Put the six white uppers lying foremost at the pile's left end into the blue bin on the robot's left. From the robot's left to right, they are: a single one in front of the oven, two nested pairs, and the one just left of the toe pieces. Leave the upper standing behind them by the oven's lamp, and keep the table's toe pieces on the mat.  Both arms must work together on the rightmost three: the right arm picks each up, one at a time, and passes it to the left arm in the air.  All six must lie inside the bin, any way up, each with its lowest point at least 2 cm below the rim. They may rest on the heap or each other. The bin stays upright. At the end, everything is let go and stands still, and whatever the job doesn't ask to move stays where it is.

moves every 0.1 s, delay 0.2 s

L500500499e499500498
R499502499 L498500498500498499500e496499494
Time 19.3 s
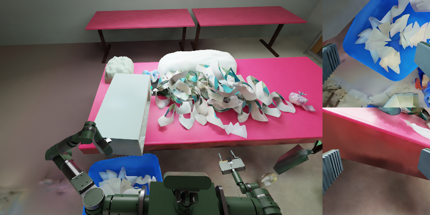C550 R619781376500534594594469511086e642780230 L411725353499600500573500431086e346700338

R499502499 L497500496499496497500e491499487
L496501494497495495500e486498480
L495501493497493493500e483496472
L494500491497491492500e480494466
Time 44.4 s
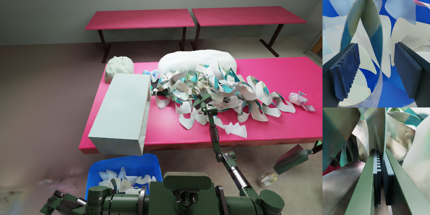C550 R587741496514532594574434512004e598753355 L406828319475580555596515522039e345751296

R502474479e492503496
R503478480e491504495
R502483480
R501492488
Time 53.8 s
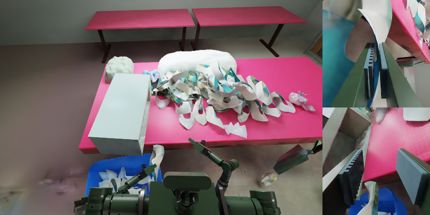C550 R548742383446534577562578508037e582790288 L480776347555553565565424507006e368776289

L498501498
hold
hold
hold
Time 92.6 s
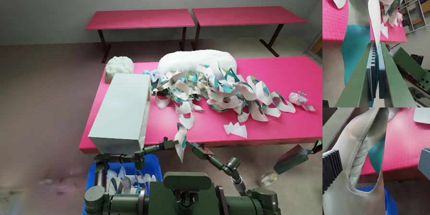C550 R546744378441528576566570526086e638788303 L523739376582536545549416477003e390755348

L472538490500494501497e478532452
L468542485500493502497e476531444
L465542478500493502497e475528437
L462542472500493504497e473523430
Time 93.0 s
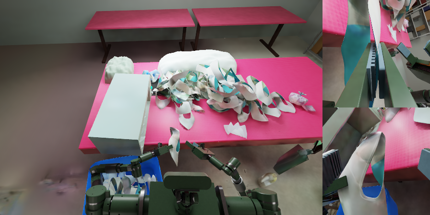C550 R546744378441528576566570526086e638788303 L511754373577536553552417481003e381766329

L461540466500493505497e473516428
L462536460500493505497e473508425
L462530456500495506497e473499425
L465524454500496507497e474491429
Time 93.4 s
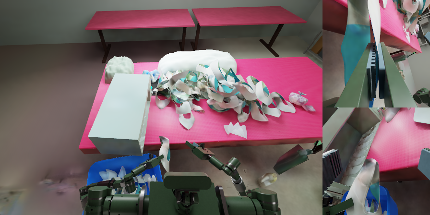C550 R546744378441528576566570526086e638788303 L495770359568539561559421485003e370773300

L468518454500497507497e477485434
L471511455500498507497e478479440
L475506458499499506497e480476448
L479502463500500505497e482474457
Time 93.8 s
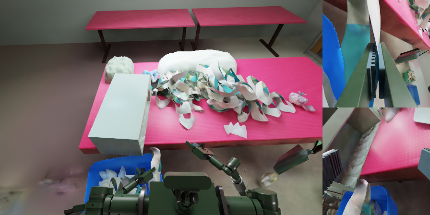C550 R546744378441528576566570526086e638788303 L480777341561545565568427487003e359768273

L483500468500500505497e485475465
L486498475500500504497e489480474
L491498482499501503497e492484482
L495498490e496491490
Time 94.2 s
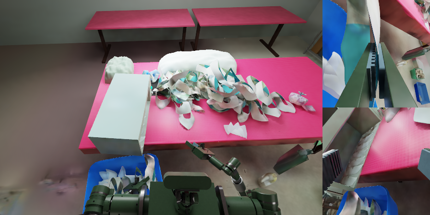C550 R546744378441528576566570526086e638788303 L472776327558549566573433486003e352759258

L498499496e499497496
hold
hold
hold
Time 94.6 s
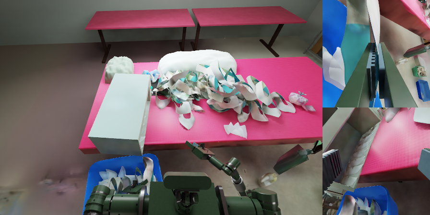C550 R546744378441528576566570526086e638788303 L471776325558550565573434486003e352757252

hold
L491524502496495504497e507505493
L467576503487484514497e520514478
L447609494479477521497e530518467
L454585486481481517497e526514472
L481534490491492507497e512506488
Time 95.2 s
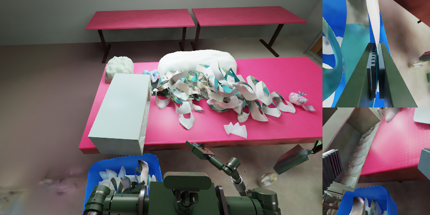C550 R546744378441528576566570526086e638788303 L458804325533570564585449513003e356759248

L498506498
hold
hold
hold
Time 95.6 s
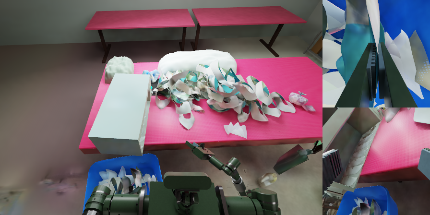C550 R546744378441528576566570526086e638788303 L453813322524577560587456523003e361762243

L499506500
L500512500
L500511500
L500508500
L500507500
L499504500500499500537
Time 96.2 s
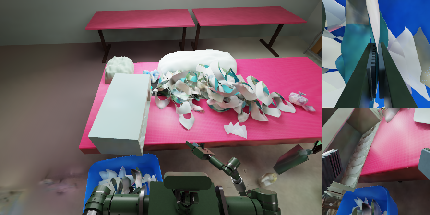C550 R546744378441528576566570526086e638788303 L453817322524577560587456522003e360762243

L500501500500499500537
L501500500500500500523
hold
hold
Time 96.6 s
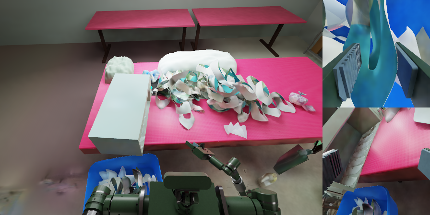C550 R546744378441528576566570526086e638788303 L453818322523577560587456523039e360762243

hold
hold
L498488495
L496477491
L496471488
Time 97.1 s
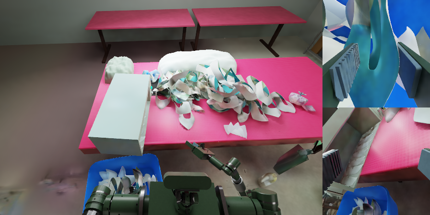C550 R546744378441528576566570526086e638788303 L453816322523576560587455523039e360761242

L495469486
L497483492
L499497497e500495493
Le501497495
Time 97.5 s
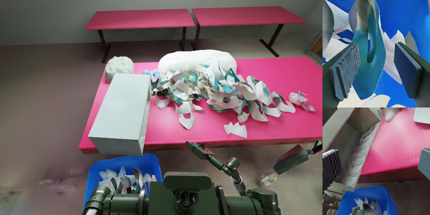C550 R546744378441528576566570526086e638788303 L451805317523577560586455523039e359757238

hold
hold
hold
hold
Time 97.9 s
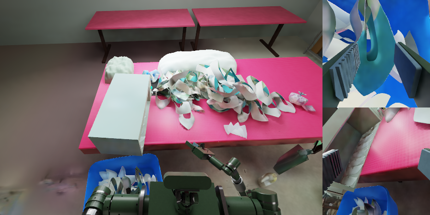C550 R546744378441528576566570526086e638788303 L450805317523577560587456523039e359757237

hold
R500501504e499500501
R501501516501501498500e497499506
R502500532502502496500e493497514
R503500546503503496500e490495520
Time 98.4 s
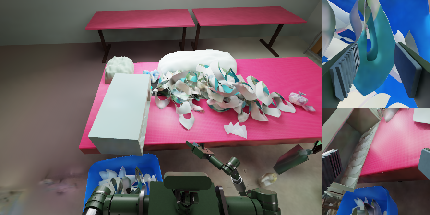C550 R547744381442529576567569525086e637788305 L450805317523577560587456523039e359757237

R505501557503503495500e488493524
R506501565503503493500e485491529
R506501571503504492500e483488534
R507501574503503491500e481485536
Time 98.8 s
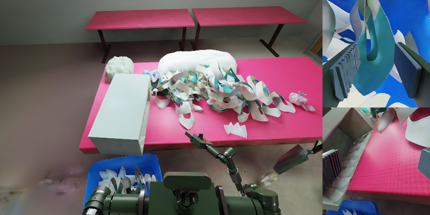C550 R549745405448531580574562525086e633785315 L450805317523577560587456523039e359757237

R507501576503502491500e480483536
R506502574502502490500e479480537
R506504570501502489500e479478536
R503503565501501490500e480476534
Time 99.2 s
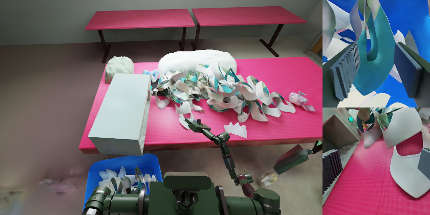C550 R553747438456535583584549524086e625778330 L450805317523577560587456523039e359757237

R502503558501500490500e481476531
R502504552501500489500e482476528
R501504544501500490500e484477524
R499503535500499492500e486480520
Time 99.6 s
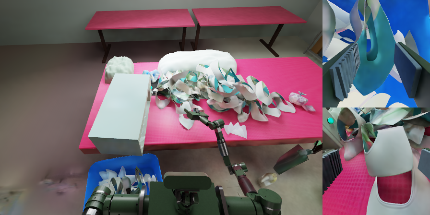C550 R556750466464541584592532524086e617767344 L450805317523577560587456523039e359757237

R498503527500499493500e488483516
R498502519500499495500e491487511
R499501511e495492506
R499500504e498497502
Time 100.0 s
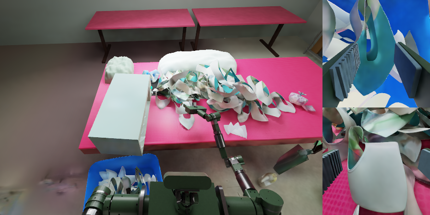C550 R555752476467545583594524525086e612761350 L450805317523577560587456523039e359757237

hold
hold
hold
hold
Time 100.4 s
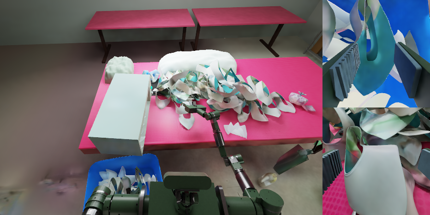C550 R555751477467545583594523525086e611759351 L450805317523577560587456523039e359757237

R498503505
R496506509
R496506509500500499500
R495505509
R495505510
R495507511e487496502
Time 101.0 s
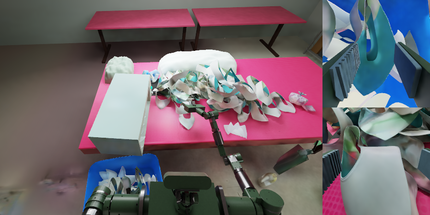C550 R554754481467545583594523525086e609758352 L450805317523577560587456523039e359757237

R496504507e487498501
R496505506
R496506510
R495507511499499500500
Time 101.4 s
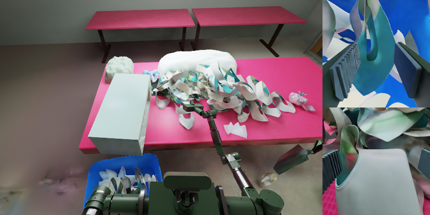C550 R552756485467545583594522525086e606756354 L450805317523577560587456523039e359757237

R496504507
R497504508e489496502
R495505511e486494502
R496504507
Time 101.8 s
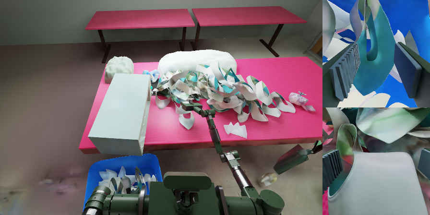C550 R551759489467546582594522526086e604754355 L450805317523577560587456523039e359757237

R498501502500500500460
R500500501500500500460
R500500500500500500460
R500500500500500500460
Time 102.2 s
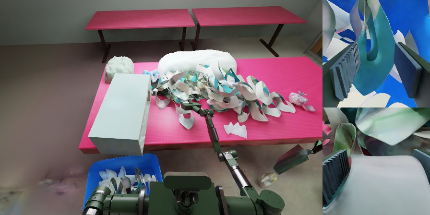C550 R550760491467546582594523525061e601752356 L450805317523577560587456523039e359757237

R500500500500500500460
R500500500500500500460
R500500500500500500460
R505489494
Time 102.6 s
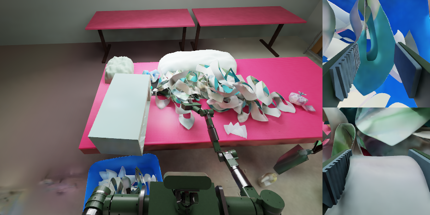C550 R550760491467546582594523525059e601752356 L450805317523577560587456523039e359757237

R510478489
R511473483
R510469477
R510470475
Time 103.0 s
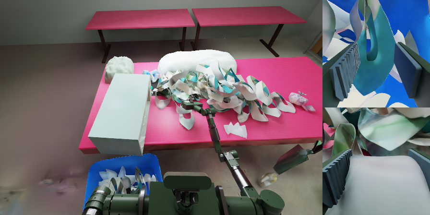C550 R552751486466546582594522526059e603754355 L450805317523577560587456523039e359757237

R510469476e498505496
R508474477e495505495
R504479477
R502489487
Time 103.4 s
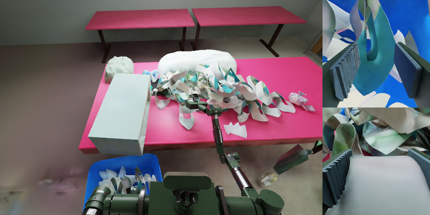C550 R556738475467546583594522526059e604756354 L450805317523577560587456523039e359757237

R501498498
hold
hold
hold
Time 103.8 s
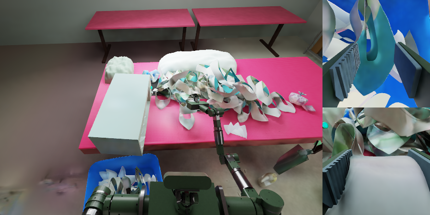C550 R556735472466545582594522526059e604757352 L450805317523577560587456523039e359757237

hold
R498503496500500502490e501505496
R493512485499501509490e503518486
R488524469496501518490e507534471
R484532452494500526490e511545457
R481534437492500531490e513552442
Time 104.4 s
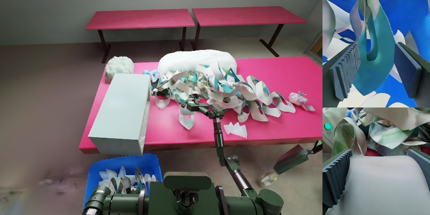C550 R553740465461542582590537524059e606765345 L450805317523577560587456523039e359757237

R479531422490499535490e514552430
R479524410488498537490e516548420
R482518403485497536490e516540415
R484506401484496535490e515530415
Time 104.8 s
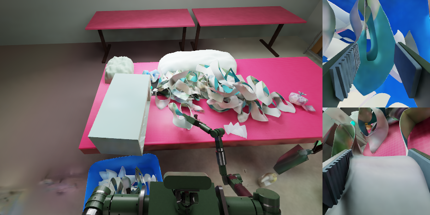C550 R543752428439524576551585515059e611786314 L450805317523577560587456523039e359757237

R488497408484495532490e514520421
R491492420485495527490e511511431
R494492439488496520490e508505447
R497494464493498511490e505502468
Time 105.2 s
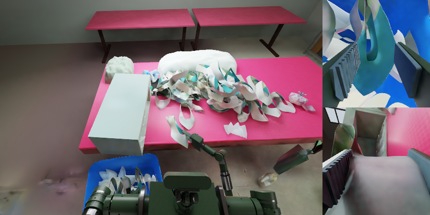C550 R538750394427509568511599498059e616795288 L450805317523577560587456523039e359757237

R500498487497499504490e502500488
R500500498
hold
hold
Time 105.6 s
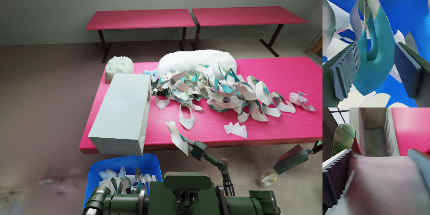C550 R537748385425506566500600492059e617796277 L450805317523577560587456523039e359757238

hold
L510491509503502495500
L520481516505504491500
L526475521506505489500
L530471525507505487500
L531469527508506486500
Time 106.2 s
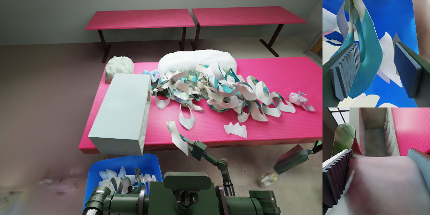C550 R537748385425506566501600492059e617796277 L458799322535570562582445516039e358758241

L532468528508506485500
L533467528508506485500e507517521
L533466528508506486500e510519525
L533464527507507486500
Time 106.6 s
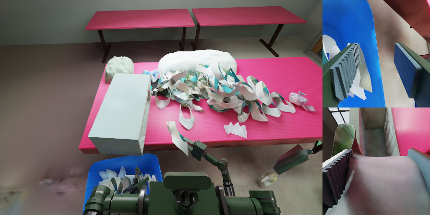C550 R537748385425506566501600492059e617796277 L474783335557550565566425500039e360765253

L533463527506507486500
L532461526504507487500
L531459524503508488500
L530458523502508489500
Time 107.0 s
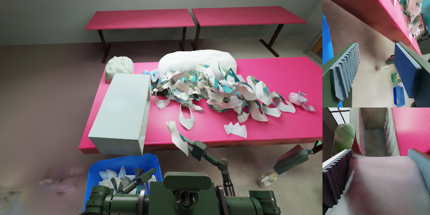C550 R537748385425506566501600492059e617796277 L487770345570535562551415490039e364772267

L530458522501508490500
L529457520500509491500
L527457519500509492500
L526457518499509493500
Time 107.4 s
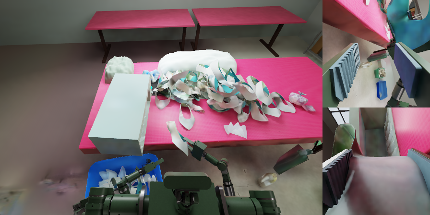C550 R537748385425506566501600492059e617796277 L502749354583521551534407484039e371775297

L525458516498509494500
L522462514499507495500
L518467512499506495500e513485540
L510482506499504497500
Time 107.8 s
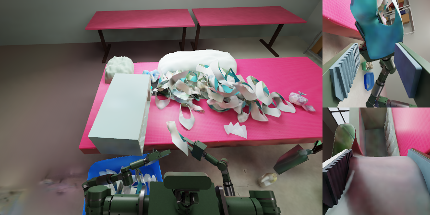C550 R537748385425506566501600492059e617796277 L512733360590515540523404483039e377771320

L503496501
hold
hold
hold
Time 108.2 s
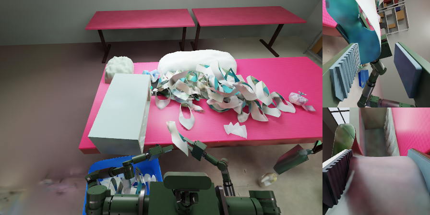C550 R537748385425506566501600492059e617796277 L514730362591514538521404483039e384769329

L508502505500499501500e511503507
L529505513498498503500e537506523
L544505515497498504500e556505534
L538501510498499503500e547501527
L518499503e522500512
L503498499
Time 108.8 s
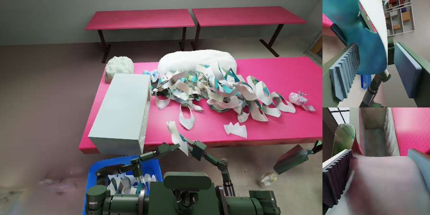C550 R537748385425506566501600492058e617796277 L528732366590520539526404487039e394770335

hold
hold
hold
L500500500500500500460
L500500500500500500460
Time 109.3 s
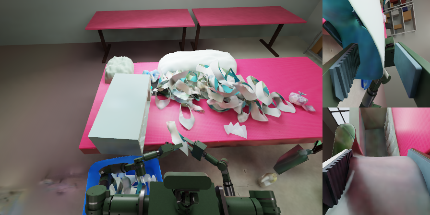C550 R537748385425506566501600492058e617796277 L529732366590520539527404487039e398770337

L500500500500500500477
L500500500500500500491
L500500500500500500492
L500500500500500500492
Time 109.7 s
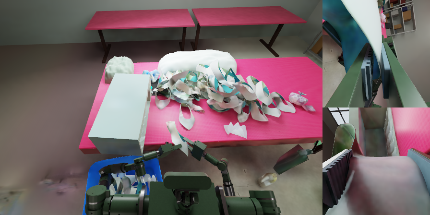C550 R537748385425506566501600492058e617796277 L529732366590519539527405487008e398770337

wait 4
R500500500500501500529
R500500500500500500529
R500500500500500500521
hold
hold
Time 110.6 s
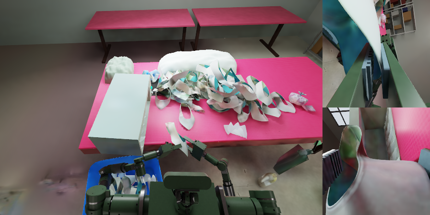C550 R537748385425506566501600492087e618796277 L529732367590520540527404488007e398770337

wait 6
R514501502e514499501
R540502507e537496502
R545501509e540494503
R522499504e520496502
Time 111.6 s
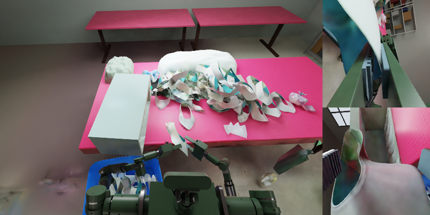C550 R544748386425505566500600492087e621795277 L529732367590520540527404487007e398770337

R504500500
hold
hold
hold
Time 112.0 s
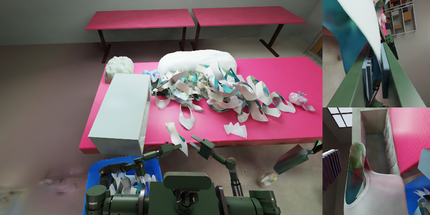C550 R551748387426506567501600492087e629794277 L529732367590520540527404487007e398770337

L499502500e500500500
L497509498499501504493e497498501
L493518495498502508493e494495503
L488526492497503511493e489492503
L483534488496504515493e485490504
L477539484495505517493e483488504
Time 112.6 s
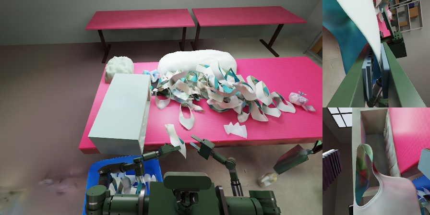C550 R551748387426506567501600492087e629794277 L526740364588530536536408489007e395768338

L471542479495508519493e479486503
L464545474495510522493e478484503
L457546468495511524493e478483503
L450544464494513525493e476482502
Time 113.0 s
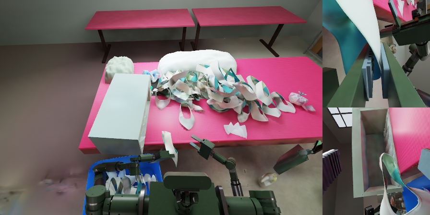C550 R551748387426506567501600492087e629794277 L513758355578557523561422488007e387763339

L443540460494515525493e476481501
L437535457494516524493e475481499
L433529456493517524493e475480498
L431522457493518523493e478480498
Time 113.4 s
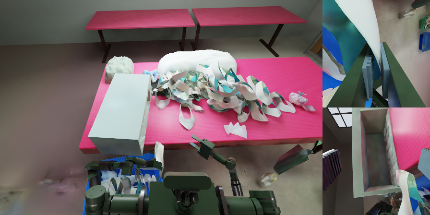C550 R551748387426506567501600492087e629794277 L488776338554584502582448476007e377755340

L431515458492518521493e479481497
L432508460492518520493e480482496
L437502464492518518493e483484497
L443498469493516515493e484486495
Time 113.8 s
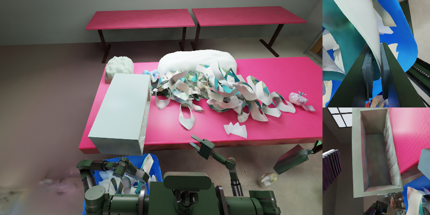C550 R551748387426506567501600492087e629794277 L455783317518596479585474453007e367746339

L451496474493514512493e486488494
L461495480494511510493e489490495
L471495486496508507493e492492497
L483497493498504504493e494495497
